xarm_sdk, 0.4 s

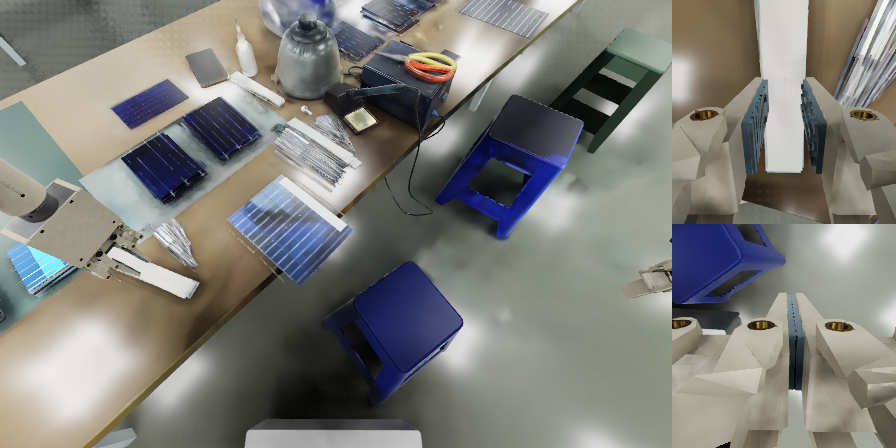R 504 -465 100, 0 0 -100, 5 -100 0, 0. L 555 341 66, 0 0 -100, 93 -37 0, 18. Base. Head 0 62. Camera 382 0 541, 47 0 -88, 0 -100 1
right.set_servo_cartesian([504.4, -464.9, 100.1, 179.9, -0.3, 2.8])
right.set_gripper_position(0)
left.set_servo_cartesian([554.8, 341.2, 66.4, 180.0, 0.2, 68.1])
left.set_gripper_position(206)
base.move(0.0, 0.0, 0.0)
head.move(0.0, 62.0)

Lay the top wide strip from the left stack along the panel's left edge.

right.set_servo_cartesian([504.2, -465.1, 100.1, 179.9, -0.3, 2.8])
left.set_servo_cartesian([554.4, 341.0, 63.3, 180.0, 0.2, 68.1])
left.set_gripper_position(189)
